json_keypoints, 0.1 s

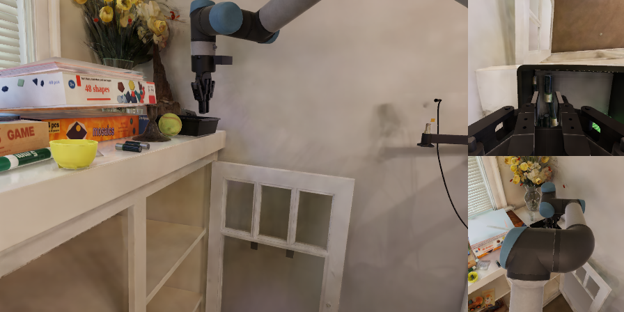R 540 -637 84, -5 -13 -99, 32 94 -13, 20. Camera 458 325 103, -2 -98 -18, -100 1 6
{"arm": {"points": [545.9, -622.4, 203.4, 534.0, -656.2, 87.2, 546.8, -618.8, 81.8]}}

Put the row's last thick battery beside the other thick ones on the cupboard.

{"arm": {"points": [546.0, -622.9, 193.6, 534.1, -656.5, 77.3, 546.9, -619.0, 72.0]}}
